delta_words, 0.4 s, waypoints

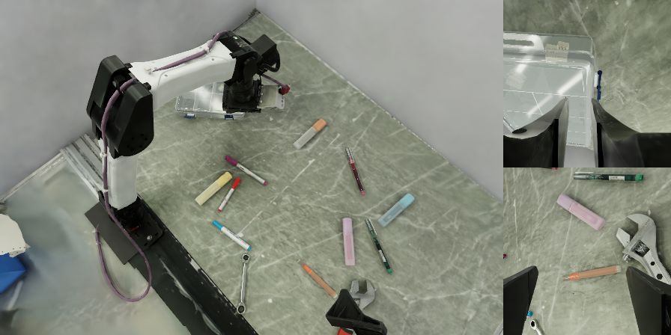R 211 606 -108, 50 48 72, 51 50 -70, 89. L -56 680 400, 2 99 11, -8 11 -99, 22. Camera 748, 0 95 31, 100 0 0

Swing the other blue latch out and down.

R right 0 L left 1 up 3 near 4 tipaway 0 open 1
